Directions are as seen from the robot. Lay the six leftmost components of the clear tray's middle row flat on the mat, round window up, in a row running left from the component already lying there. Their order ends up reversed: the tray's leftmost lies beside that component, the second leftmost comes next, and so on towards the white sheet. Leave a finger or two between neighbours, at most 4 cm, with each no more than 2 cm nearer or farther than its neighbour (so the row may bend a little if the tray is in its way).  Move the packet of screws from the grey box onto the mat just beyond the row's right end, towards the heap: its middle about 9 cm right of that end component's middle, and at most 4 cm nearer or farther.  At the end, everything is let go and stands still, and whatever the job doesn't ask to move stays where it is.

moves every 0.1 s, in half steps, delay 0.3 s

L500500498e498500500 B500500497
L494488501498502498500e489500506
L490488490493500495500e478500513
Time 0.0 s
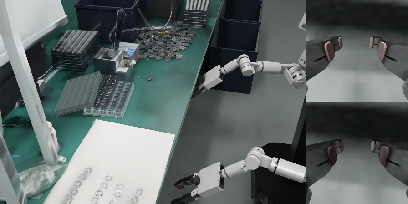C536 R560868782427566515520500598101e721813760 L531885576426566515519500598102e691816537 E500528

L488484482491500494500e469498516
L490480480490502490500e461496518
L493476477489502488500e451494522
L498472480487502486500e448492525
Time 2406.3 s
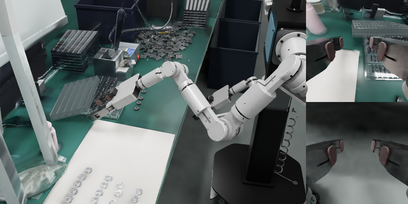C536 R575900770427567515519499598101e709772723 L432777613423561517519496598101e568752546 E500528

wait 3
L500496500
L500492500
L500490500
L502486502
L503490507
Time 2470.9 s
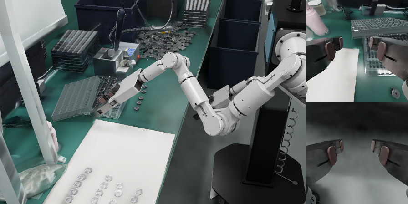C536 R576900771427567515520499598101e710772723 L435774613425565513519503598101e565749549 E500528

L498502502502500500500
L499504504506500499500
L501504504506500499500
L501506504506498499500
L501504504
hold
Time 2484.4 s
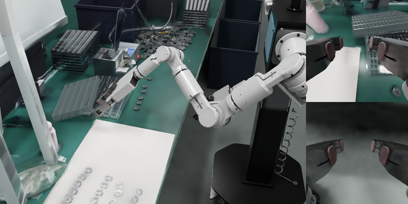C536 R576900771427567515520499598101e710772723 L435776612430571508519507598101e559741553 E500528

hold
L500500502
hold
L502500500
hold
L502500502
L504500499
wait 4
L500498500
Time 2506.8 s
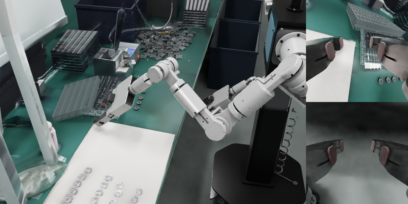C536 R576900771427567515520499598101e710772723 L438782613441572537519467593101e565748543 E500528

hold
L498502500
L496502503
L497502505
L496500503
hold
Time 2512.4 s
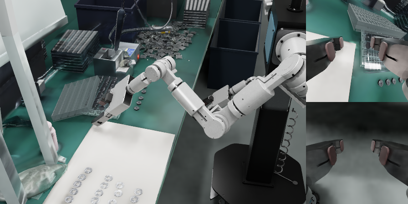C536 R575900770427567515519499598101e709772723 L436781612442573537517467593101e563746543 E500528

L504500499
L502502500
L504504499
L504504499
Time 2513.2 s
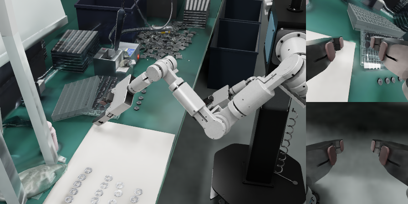C536 R575900770427567515519499598101e709772723 L437781612442572537518467593101e564747543 E500528

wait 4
L500502498
hold
L502502498
L500504500
hold
hold
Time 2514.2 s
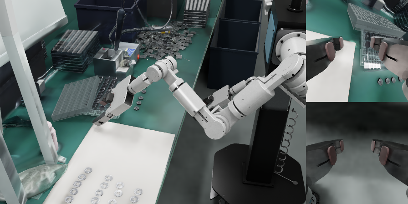C536 R575900770427567515519499598101e709772723 L437782612441572537518467593101e564747543 E500528

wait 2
L502496498
L502492500
L498488500
L496488501
L496488501500498502500
L495488497
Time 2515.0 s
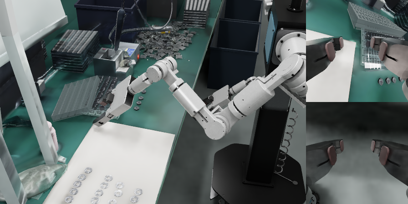C536 R575900770427567515519499598101e709772723 L438782612442573536518467593101e564747543 E500528

L498496498
hold
hold
hold
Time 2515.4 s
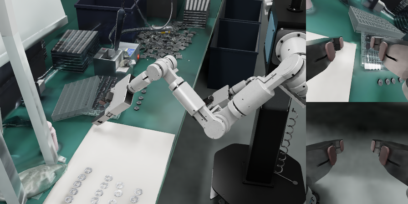C536 R575900770427567515519499598101e709772723 L436779611441572536517468593101e564747544 E500528

L500494498490498510500
L499488496479496516500
L502490502477498517500
L503488506477500517500
L503490504474500515500
L501490504474500515500
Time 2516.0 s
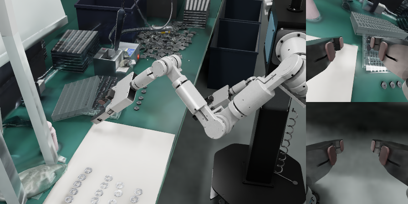C536 R575900770427567515519499598101e709772723 L435776610433569526518482597101e565748545 E500528

L501494504478500512500
L503500504479500508500
L500502502489500504500
L498504502
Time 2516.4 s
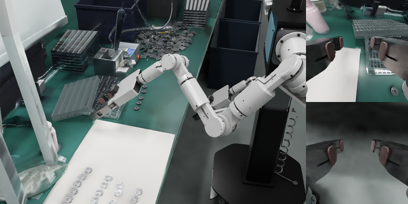C536 R575900770427567515519499598101e709772723 L435773611425565513519502598101e566749549 E500528

L498506498
hold
L498504500
L498504500
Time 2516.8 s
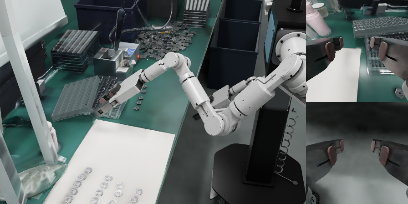C536 R575900770427567515519499598101e709772723 L436774612424564510519507598101e566749550 E500528

L498504500
L500502500
hold
hold
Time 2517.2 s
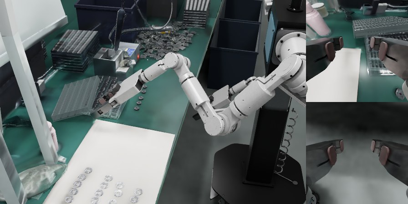C536 R575900770427567515519499598101e709772723 L435774612424564510519507598101e566749550 E500528

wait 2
L498504500
L498506500
L500504500
L500506498
L500506500
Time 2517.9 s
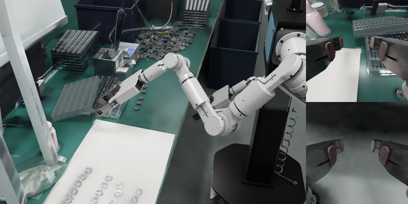C536 R575900770427567515519499598101e709772723 L435775612424564510519507598101e566750550 E500528

L500504500
hold
hold
hold
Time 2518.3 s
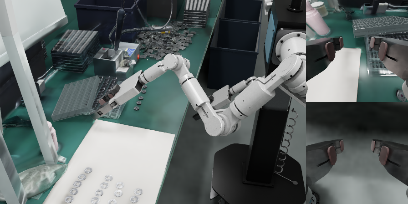C536 R575900770427567515519499598101e709772723 L435775612424564510518506598101e566750550 E500528

hold
L502500500
L504502499
L504502499
L504502499
L502502500
L502502500
hold
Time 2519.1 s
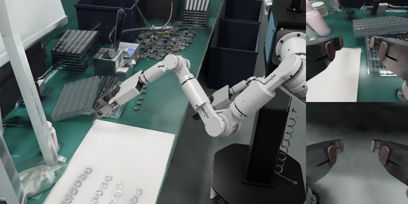C536 R575900770427567515519499598101e709772723 L435775611424564510518506598101e566750550 E500528

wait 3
L502504500
L504504499
hold
L502500500
hold
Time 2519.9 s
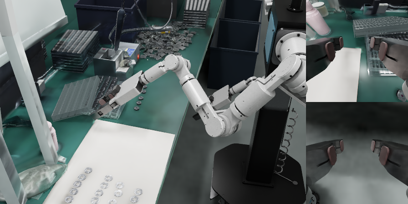C536 R576900770427567515519499598101e709772723 L436775611423563510518506598101e567751550 E500528

hold
hold
hold
L502502502
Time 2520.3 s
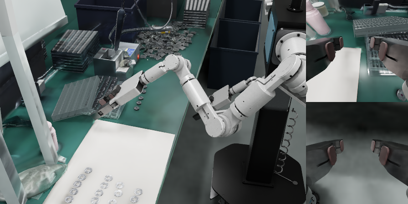C536 R576900770427567515519499598101e709772723 L436775611423563510518506598101e567751549 E500528

L502500502
L504500501
L504502499
hold
L502500500
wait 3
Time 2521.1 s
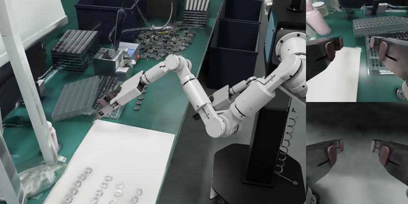C536 R576900770427567515519499598101e709772723 L437775611423563510518506598101e567751549 E500528

hold
hold
L498498502
hold
L498498500
L496498501
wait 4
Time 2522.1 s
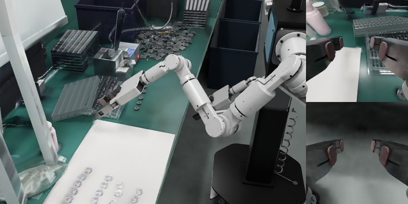C536 R576900770427567515519499598101e709772723 L436775611423564510518507598101e567751549 E500528

hold
L496500499
L496498499
L498498498
L498500500
L498502500
L496500501
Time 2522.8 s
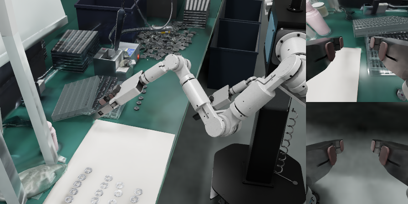C536 R576900770427567515519499598101e709772723 L436775611423564510519507598101e566750550 E500528

hold
hold
hold
hold
hold
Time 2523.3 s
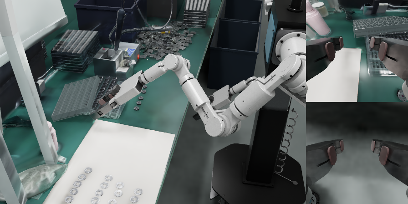C536 R576900770427567515519499598101e709772723 L435775611423564510519507598101e566750550 E500528

L498502500
hold
L498500500
L496500501
hold
L498502500
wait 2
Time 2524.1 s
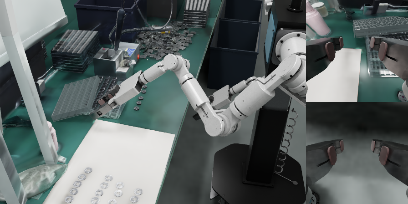C536 R576900770427567515519499598101e709772723 L435775611423564510518507598101e566750550 E500528

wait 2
L498500500
L496500503
hold
L498502502
hold
L498502500
hold
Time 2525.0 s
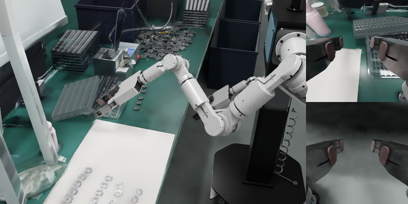C536 R576900770427567515519499598101e709772723 L434776612423564510518507598101e566750550 E500528

hold
hold
hold
hold
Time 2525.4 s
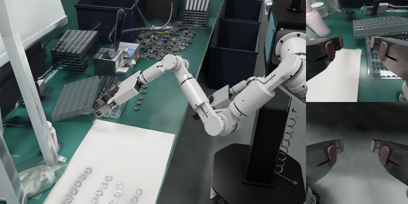C536 R576900770427567515519499598101e709772723 L434776612423564510518507598101e566750550 E500528

L500500502
L502500500
L502500500
L502500500
L504502499
hold
hold
hold
hold
L502500502
L502500500
L502500500
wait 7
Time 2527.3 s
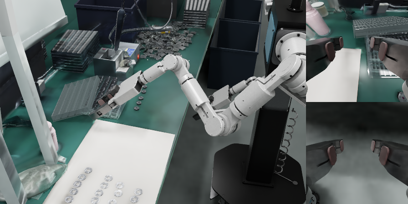C536 R576900770427567515519499598101e709772723 L434776612423564510518507598101e566750550 E500528

L498502500
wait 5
L496500503
L494498503
L496498503
hold
L498500502
hold
hold
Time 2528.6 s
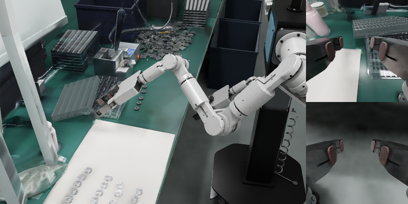C536 R576900770427567515519499598101e709772723 L434776612424564510518507598101e566750550 E500528

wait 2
L502502498
L504504497
hold
L502502500
L502500500
L504500499
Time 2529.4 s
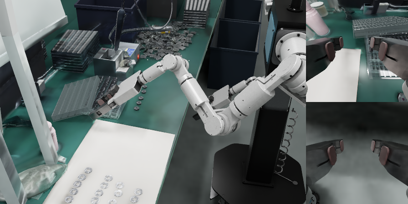C536 R576900770427567515519499598101e709772723 L434776612424564510518507598101e566750551 E500528

hold
hold
hold
hold
hold
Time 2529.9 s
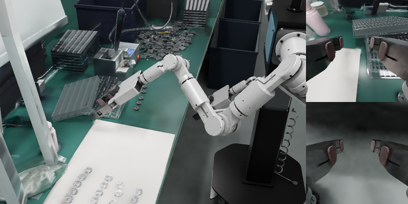C536 R576900770427567515519499598101e709772723 L434776612424564510518507598101e566750551 E500528

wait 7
L502496500
L502492502
L502492502
L502490500
L502490500
L502492500
L504496499
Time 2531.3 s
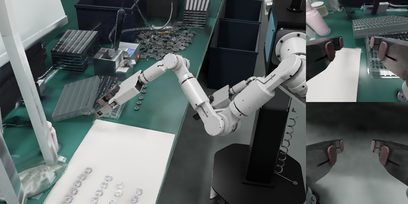C536 R576900770427567515520499598101e710772723 L435776612424564509518507598101e566750551 E500528

L504498501
L504500501
hold
L500502498
